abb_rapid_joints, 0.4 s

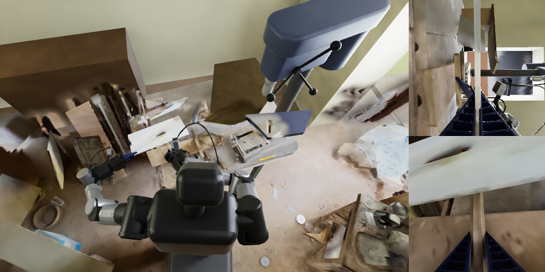R joints -53 -10 63 -94 0 61 -19, 433 181 53, 69 49 -53, 42 -87 -26, 19. L joints -11 51 7 -43 145 91 113, 378 369 113, 63 -78 0, 1 0 100, 6. Camera -139 -45 1315, 47 2 -88, 3 -100 0
T_ROB_R: MoveAbsJ [-53.5,-10.1,62.5,-93.6,-0.5,60.8,-18.6], vmax, fine, tool0;
T_ROB_R: g_MoveTo 19.2;
T_ROB_L: MoveAbsJ [-11.3,50.7,6.7,-42.7,145.3,91.0,113.2], vmax, fine, tool0;
T_ROB_L: g_MoveTo 5.7;

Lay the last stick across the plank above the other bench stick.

T_ROB_R: MoveAbsJ [-53.7,-10.2,63.1,-93.0,-0.4,60.3,-18.2], vmax, fine, tool0;
T_ROB_R: g_MoveTo 0.0;
T_ROB_L: g_MoveTo 0.0;
